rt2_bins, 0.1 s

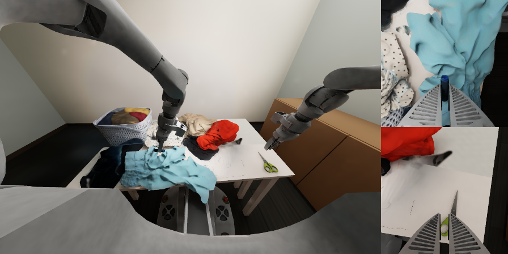R 221 -423 131, 23 6 -97, 24 -97 0, 16. L 196 209 137, 4 34 -94, -100 -1 -5, 14. Base. Camera -237 26 583, 83 2 -56, 1 -100 -1

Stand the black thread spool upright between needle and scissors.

0 128 128 128 128 128 128 217 128 117 128 119 126 130 237 128 128 128
